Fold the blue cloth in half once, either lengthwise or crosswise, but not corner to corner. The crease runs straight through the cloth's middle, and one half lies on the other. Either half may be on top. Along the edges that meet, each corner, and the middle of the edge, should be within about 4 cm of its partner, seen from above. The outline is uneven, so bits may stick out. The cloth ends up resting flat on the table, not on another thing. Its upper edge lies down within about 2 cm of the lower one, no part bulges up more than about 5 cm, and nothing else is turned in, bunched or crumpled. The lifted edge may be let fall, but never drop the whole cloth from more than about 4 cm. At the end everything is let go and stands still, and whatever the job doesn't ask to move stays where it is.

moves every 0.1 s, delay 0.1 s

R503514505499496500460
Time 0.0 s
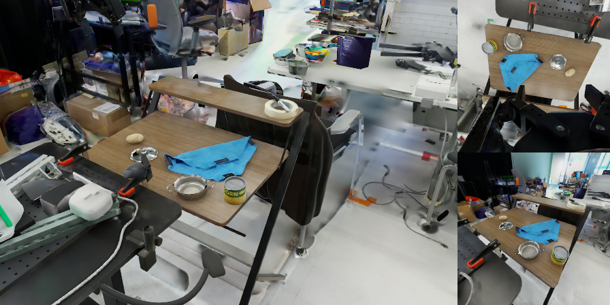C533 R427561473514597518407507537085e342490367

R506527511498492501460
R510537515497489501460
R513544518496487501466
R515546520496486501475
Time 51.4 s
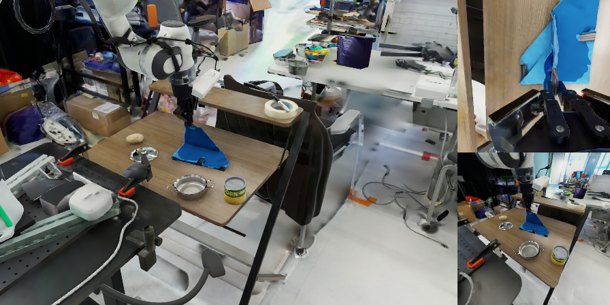C533 R468649529506598516463517409008e414510448

R519530540516500494492
R518533535515500494492
R515530526512500496492
R512528520510500496492
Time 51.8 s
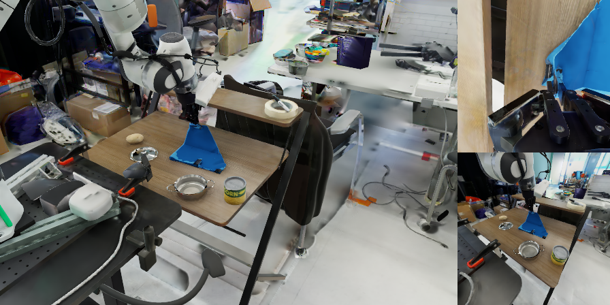C533 R472656539512595530464532412008e419518451

R511523517508499497492
R510518516506499497492
R508512513505499498492
R507510512504499498492
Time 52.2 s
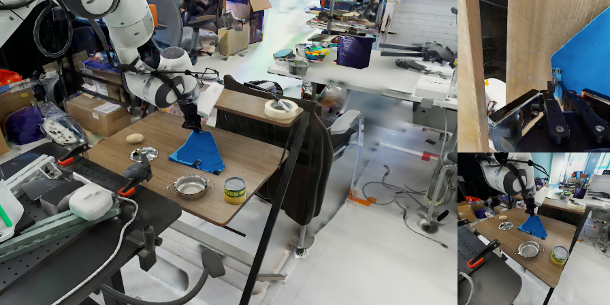C533 R473663542514592535465538415008e422526453

R506509510504499498492
R506509509504499498492
R506510509504499497492
R505510508504499497492
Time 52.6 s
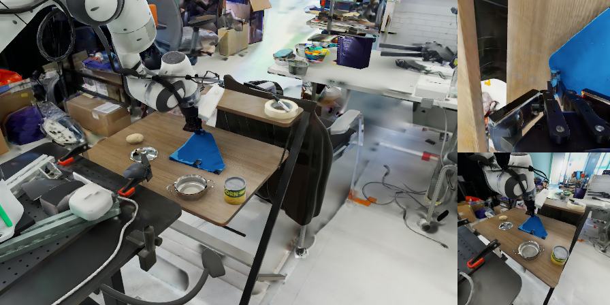C533 R474666544514592537465540415008e423529453

R505510508504499498492
R505508507503498498492
R505505507503498498492
R504502507502498498492
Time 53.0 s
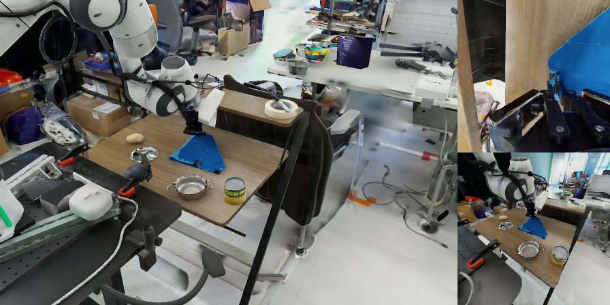C533 R474668544515591539465541416008e424531454

R504500506502499498492
R503500506502499498492
R503500505502499498492
R502501505
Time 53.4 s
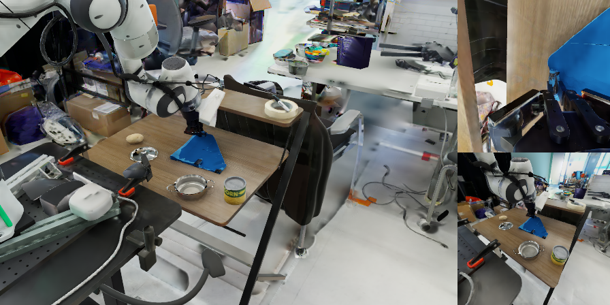C533 R475668545516591539465542416008e425532454

R501502503
R501501502
hold
hold
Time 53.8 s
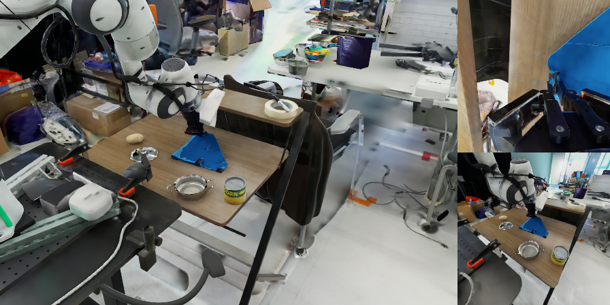C533 R475668546516590541467544416008e425533454

hold
hold
hold
R499500499500500501522
R499500499500500501522
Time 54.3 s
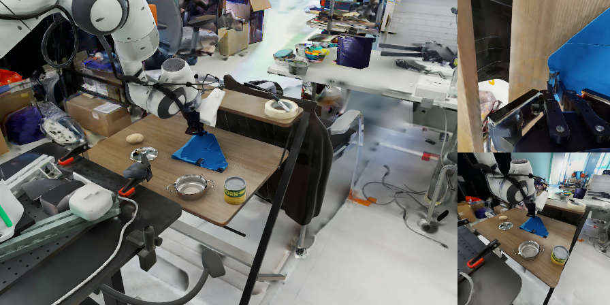C533 R475668546516590541467544416009e425533454

R499500499500500501521
R499500499500500500512
hold
hold
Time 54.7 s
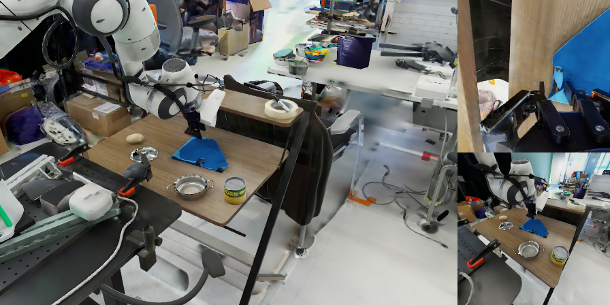C533 R476669546516590541467544417030e426534454

hold
hold
hold
hold
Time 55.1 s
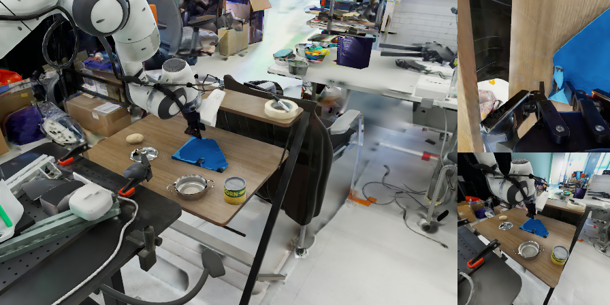C533 R475668546516590541467544417030e425533453

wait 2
R497489494
R496478489
R492457479499501500530
R488438469499501501530
R484424461499500501540
R485439465498500501540
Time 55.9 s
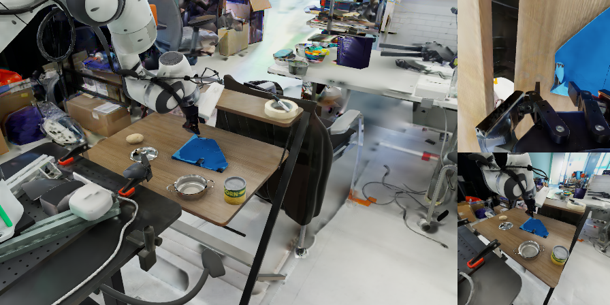C533 R475659544517589542467546417047e424526451

R482439460497500501534
R483461468496500502525
R485476475496500503517
R489488481496500502508
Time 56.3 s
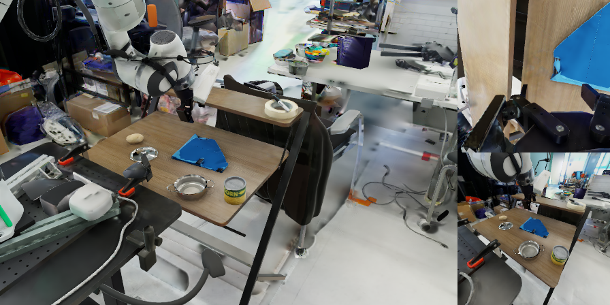C533 R473643538518588543467547418081e420512443

R493496486497500502500
R494498489497500502500
R496498491498500502500
R498496493
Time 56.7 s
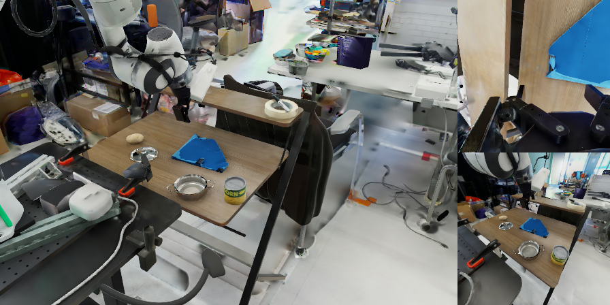C533 R471642535517589542467545417085e419509441

R499496495
R500497497
hold
hold
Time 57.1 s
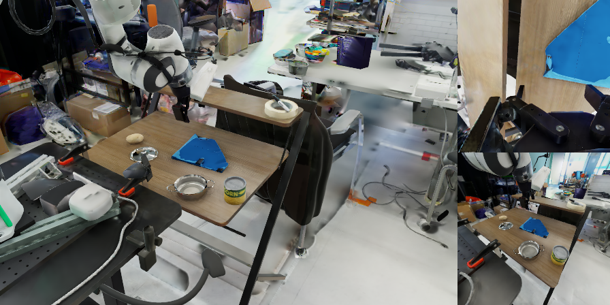C533 R470641533516590541466544417085e419508440

R499501502
R500501502
R501501502
hold
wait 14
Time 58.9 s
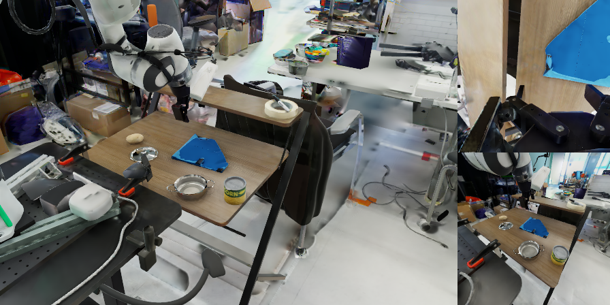C533 R470641533516590541466544417085e419508439

hold
hold
hold
hold
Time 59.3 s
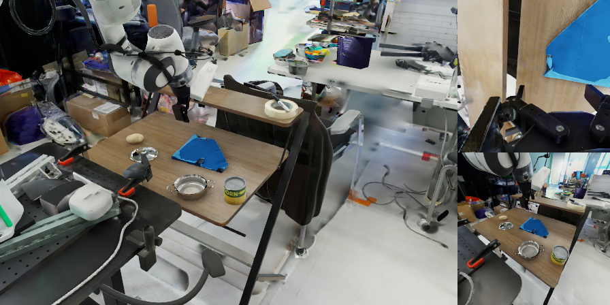C533 R470641534516590541466544417085e419508440

hold
hold
hold
hold
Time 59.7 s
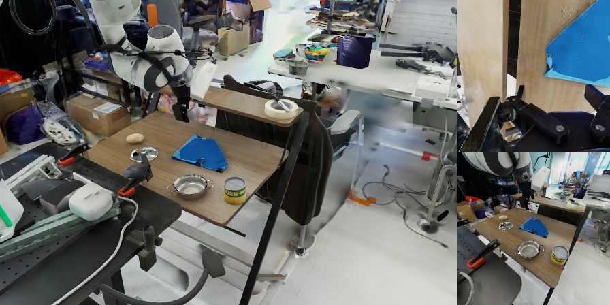C533 R470641534516590541466544417085e419508440

done
